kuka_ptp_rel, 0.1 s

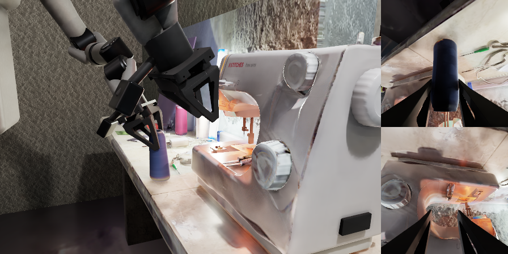R joints -86 74 -112 -94 -88 -11 2, 380 -359 191, 53 11 -84, -20 98 1, 39. L joints -34 17 -75 -107 -97 -34 -64, 348 -140 90, 45 -24 -86, 49 87 1, 38. Camera 225 -769 256, 30 93 -20, 95 -31 0

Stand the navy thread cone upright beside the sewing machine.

R: GRIP(39.9)
L: PTP_REL {A1 0.04, A2 0.04, A3 -0.04, A4 0.06, A5 -0.14, A6 0.06, A7 0.06}
L: GRIP(0.0)
